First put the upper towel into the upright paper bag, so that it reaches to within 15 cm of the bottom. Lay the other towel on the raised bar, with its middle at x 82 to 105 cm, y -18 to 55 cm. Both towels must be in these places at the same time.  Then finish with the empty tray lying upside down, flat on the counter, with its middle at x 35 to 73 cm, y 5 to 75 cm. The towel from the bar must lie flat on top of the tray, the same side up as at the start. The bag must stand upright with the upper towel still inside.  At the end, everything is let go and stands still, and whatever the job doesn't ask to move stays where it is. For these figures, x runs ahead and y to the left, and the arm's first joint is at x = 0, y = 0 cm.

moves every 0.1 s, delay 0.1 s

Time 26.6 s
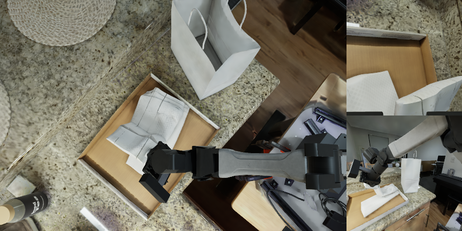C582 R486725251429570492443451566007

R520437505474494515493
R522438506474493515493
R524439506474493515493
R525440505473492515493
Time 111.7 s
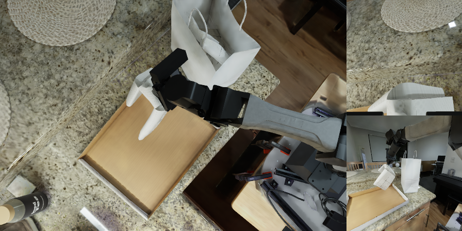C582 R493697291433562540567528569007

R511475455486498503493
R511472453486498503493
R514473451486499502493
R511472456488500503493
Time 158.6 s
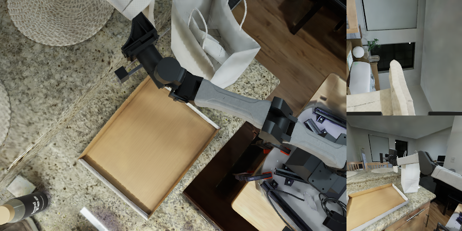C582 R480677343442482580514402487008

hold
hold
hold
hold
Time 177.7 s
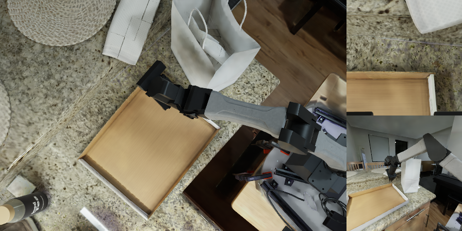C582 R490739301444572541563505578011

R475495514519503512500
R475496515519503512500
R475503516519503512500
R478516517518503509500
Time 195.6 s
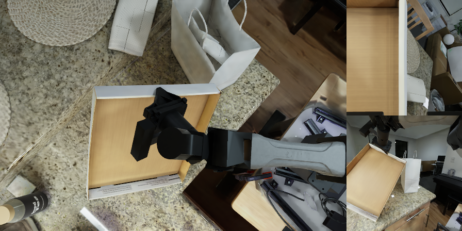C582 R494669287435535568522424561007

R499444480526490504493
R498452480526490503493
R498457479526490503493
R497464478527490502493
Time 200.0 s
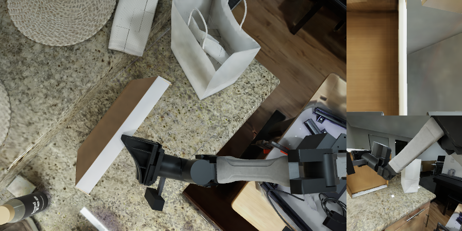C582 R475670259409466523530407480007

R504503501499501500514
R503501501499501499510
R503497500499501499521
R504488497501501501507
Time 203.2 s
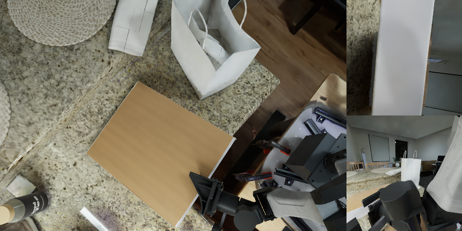C582 R520727235409526533475403506061

R504535480499496493508
R503537480499496493508
R501531480499496494505
R500532480499496493500
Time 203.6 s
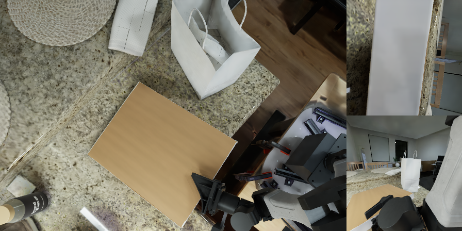C582 R523738233412534533467406509070

R497530480498496494500
R493522480498495497500
R489518479498495498500
R485514478498494499500
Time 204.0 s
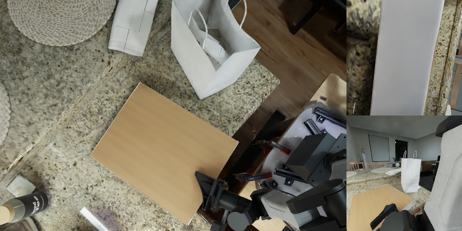C582 R527750234416543534458410512070

R484514477498494499500
R485509477498493500500
R484507477498492500500
R484506477498492500500
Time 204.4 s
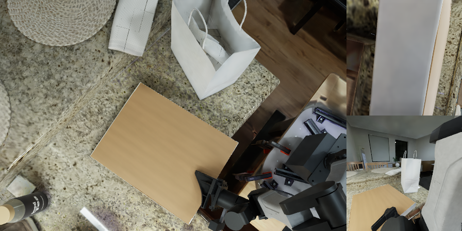C582 R528755234418546535456411514070

R483508477499492499500
R484508477499492500500
R483507477499492500500
R483506478499492500500
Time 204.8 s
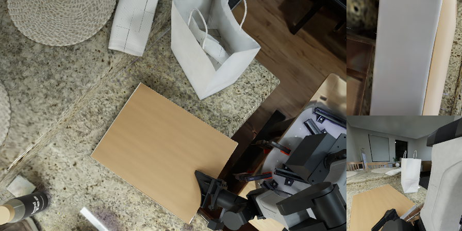C582 R528758234420548534454413515070

R483505478498492500500
R483502478499492501500
R483500478499492501500
R483499479500492501500
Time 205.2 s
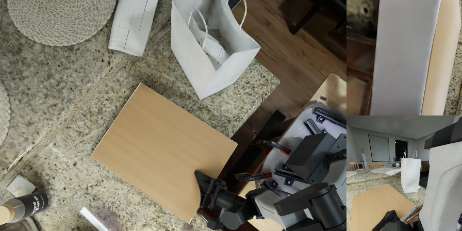C582 R528761233420550534453413516070

R483498479500492502500
R483498479500491502500
R483498479500492502500
R486497481500492501500
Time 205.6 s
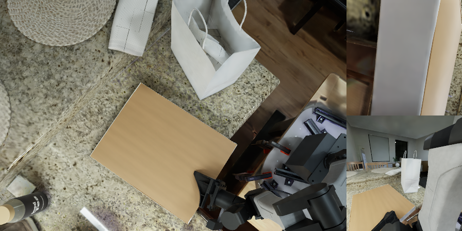C582 R527761232420550532452413516070

R490496486500494501500
R495498493501496501500
R498499498
hold
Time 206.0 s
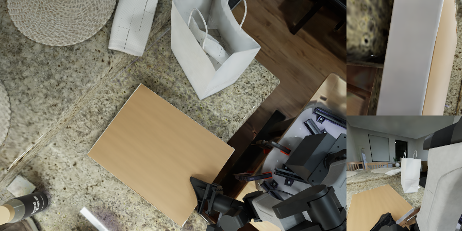C582 R524760228417549528453413513070

hold
hold
hold
R501506500
R502511500
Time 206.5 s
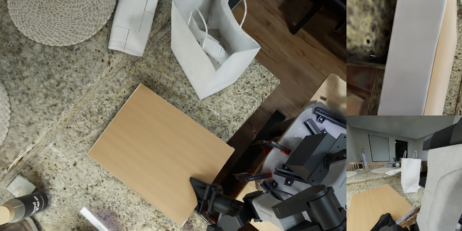C582 R524760228417549527453413512070

R506513499
R509511499
R516503497
R523498496
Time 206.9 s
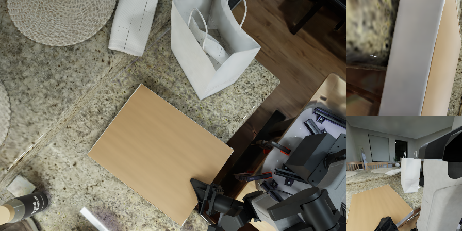C582 R525764226417549526453413512070

R532490498500503500500
R535480499500505500500
R528462501499506503500
R519449501498508506500
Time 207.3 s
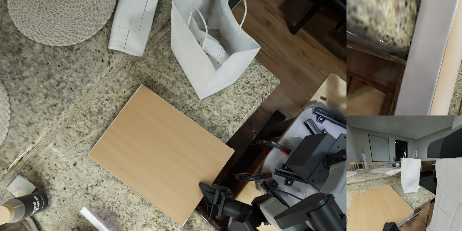C582 R534763223418551526449414509070

R509439507499509508500
R505436512500510508500
R499442523501511507500
R494450532502511507500
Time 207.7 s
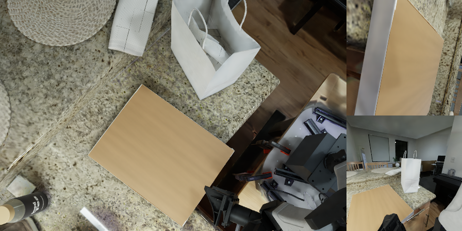C582 R535746222417547530454412511070

R488464540502510507500
R484473547503510506500
R482477546503508505500
R480479542503506505500
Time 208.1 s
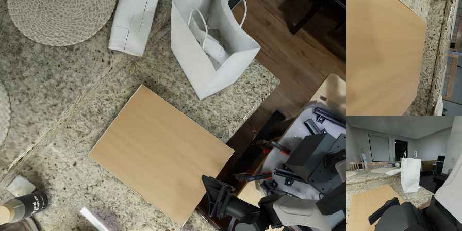C582 R531737233418541539461409513070

R477480539502504505500
R475482538502504505500
R482489527502502502500
R483493528502502501500
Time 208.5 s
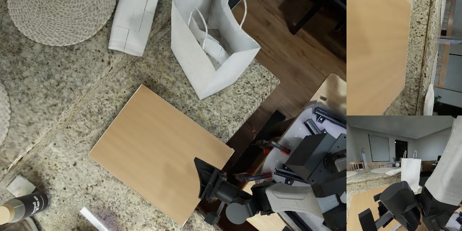C582 R524731246418535545468406514070

R482495531502502501500
R479494539502504502500
R484495530502503502500
R484496529502502502500
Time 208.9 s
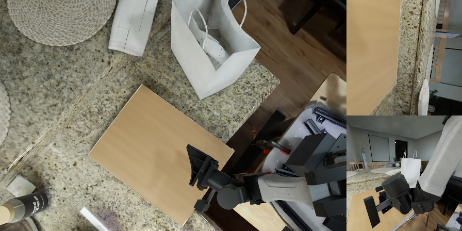C582 R518729256419532549471405514070

R483497531502502502500
R480497539502503502500
R486497531502503501500
R486498531502503501500
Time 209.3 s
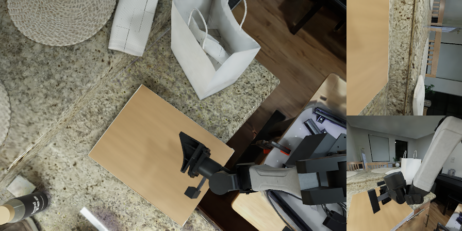C582 R512728266420529553474404513070

R484499533502503502500
R481499540502503503500
R488500532501503502500
R489502532501503501500
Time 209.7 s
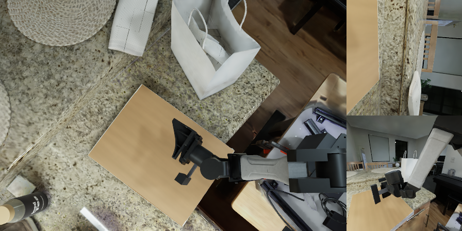C582 R506727278422525558477403511070

R486502534501502502500
R482503540501503503500
R489503534501503502500
R490504533501503502500
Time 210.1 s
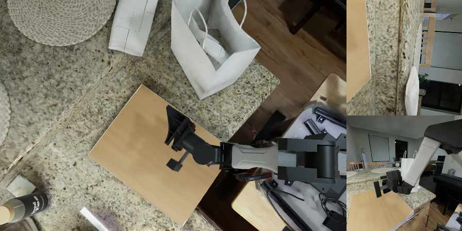C582 R501728289424522561481403511070

R488504534501502502500
R484505540502503503500
R490504534501503502500
R491505535501503501500
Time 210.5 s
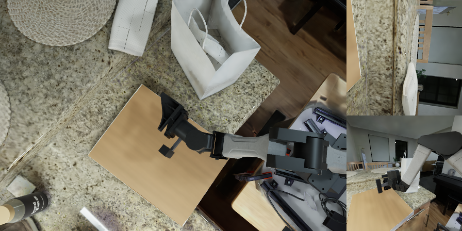C582 R497729299425519564484402510070

R488505536501503502500
R485506542501503502500
R492508534501503500500
R493510535501503500500
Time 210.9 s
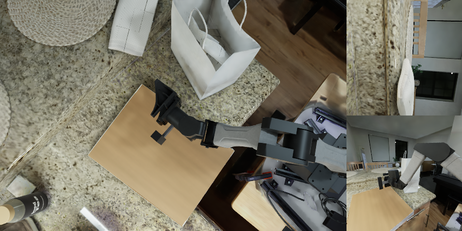C582 R492729308426515566488401509070

R490510535501503500500
R489510536501503500500
R493509534500503500500
R495508530
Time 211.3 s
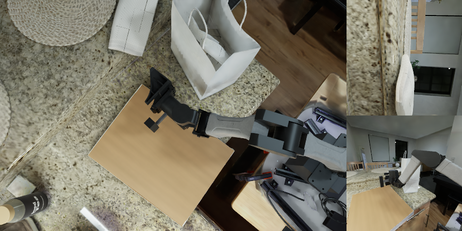C582 R488731319429512569491401507070

R496507525
R496507521500501499500
R498507518
R499508516
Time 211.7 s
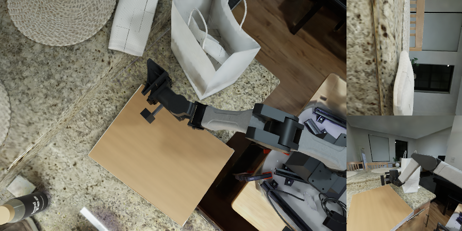C582 R485731324429510570492401507070

R500509515
R500508516
R501508516
R502508516
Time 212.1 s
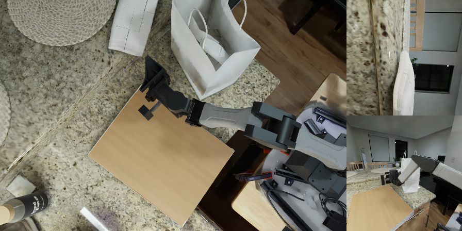C582 R484732327429511570492401507070

R502508513
R503508510
R503507508
R504507507
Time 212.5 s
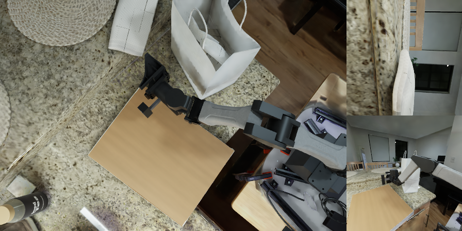C582 R483732328429510570492401506070

R504507508
R504507508
R503506507
R503504505
R501502501
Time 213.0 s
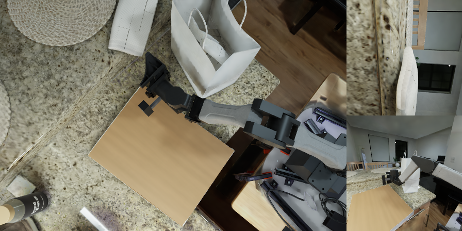C582 R485733330430512570490401507070

hold
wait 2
R490501508501500502500
R483501515502500503500
R484501515502500503500
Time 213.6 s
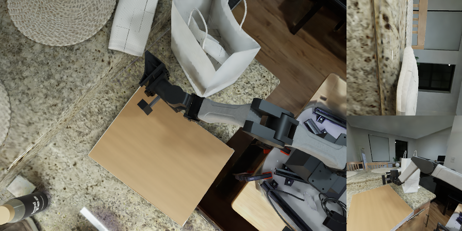C582 R482733331430511570491401507070

R488502516
R489500515502501501500
R489498514
R491498511
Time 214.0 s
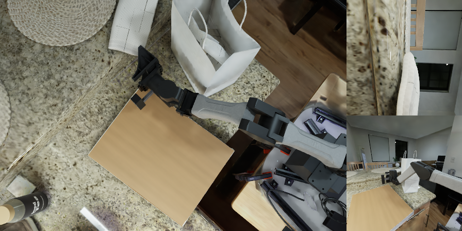C582 R477734337430508571494400506070

R495499508
R497499507
R496500507
R495500508501500501500
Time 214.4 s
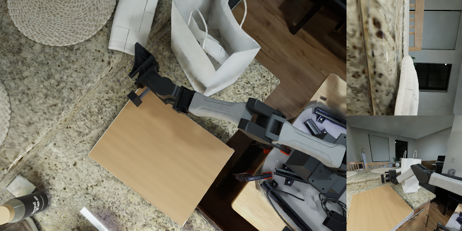C582 R475734338430508571494400505070

R495500508
R496501508
R499501506
R501499504
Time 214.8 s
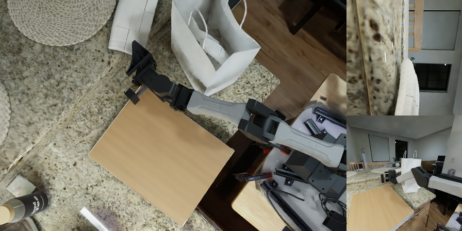C582 R472735340429507570495400505070

R501499502
R501499502
R501499502
R501499502501500500460
R501499502501500500460
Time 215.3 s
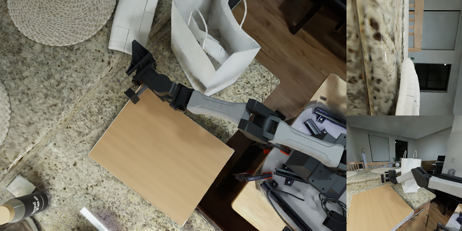C582 R473735340429507570495400505063

R501499502501500500460
R501499502500500500475
R500499501
hold
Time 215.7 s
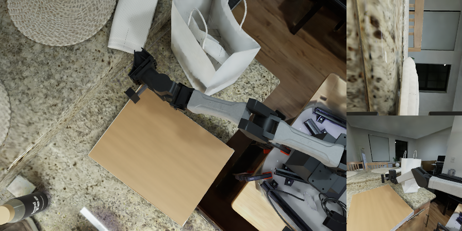C582 R473735341429507570494400505010

hold
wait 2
R500500499500500500490
R500500499500500500490
R500500500500501500492
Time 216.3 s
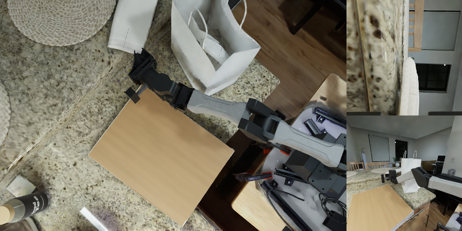C582 R473735341429507570494400505008

R500500500500500500492
R500500500500500500492
hold
hold
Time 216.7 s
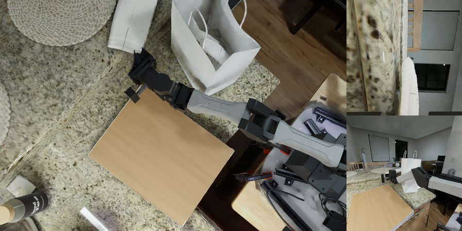C582 R473734341429507570495400504008

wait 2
R500490497496500503492
R499480495492499507492
R498468492489498510492
R496452489488497513492
R494443485490496514492
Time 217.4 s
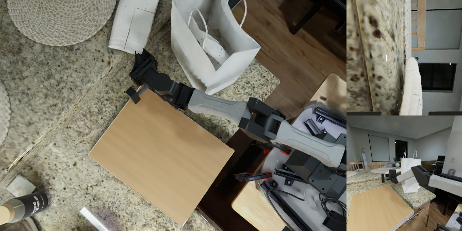C582 R474735340429510570496401511008

R492436482491495514492
R491433478493493513492
R491432474494492512492
R490434469495491511492
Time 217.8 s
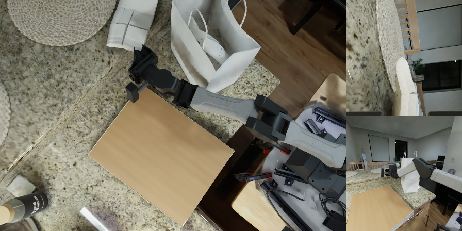C582 R474723339427510567505402519008

R489435466496490511492
R490437466496490510492
R491437466496490509492
R494450475497492508492
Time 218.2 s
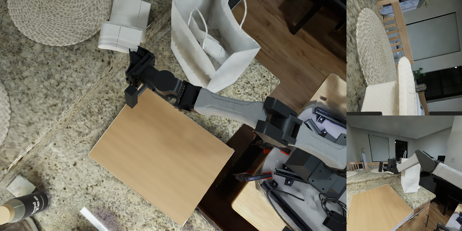C582 R471708331421507561511404525008

R496461482498495506492
R498473488499496504492
R499480489499497503492
R499479489499497503492
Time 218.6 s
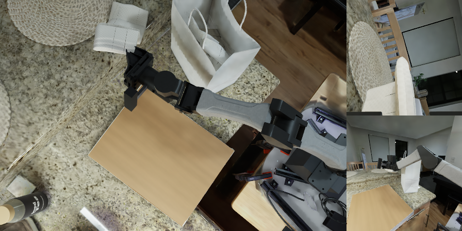C582 R470703329419505558513404526008

R500479490500498503492
R499477491500498504492
R499479492501498504492
R499486495
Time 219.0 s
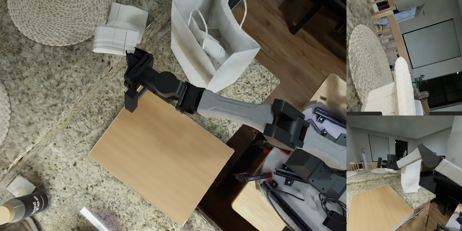C582 R470700327418504557514405527008

R500496499
R501504502
R501507502
R501506502
